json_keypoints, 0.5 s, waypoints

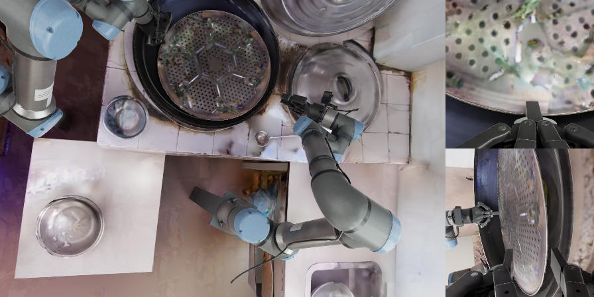R 508 -383 448, 3 88 -48, 1 -48 -88, 41. L 481 151 303, 9 -47 -88, -98 -18 0, 0. Camera 3 2 1551, 17 -23 -96, 47 -83 28
{"right": {"points": [504.6, -488.4, 505.5, 507.9, -368.5, 475.0, 508.3, -397.3, 421.8]}, "left": {"points": [470.9, 206.6, 408.5, 471.5, 148.8, 302.9, 491.2, 152.3, 302.9]}}

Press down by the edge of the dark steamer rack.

{"right": {"points": [504.7, -488.4, 505.7, 508.1, -368.4, 475.4, 508.5, -397.4, 421.8]}, "left": {"points": [470.2, 208.1, 411.3, 470.2, 150.6, 305.5, 490.0, 154.1, 305.5]}}
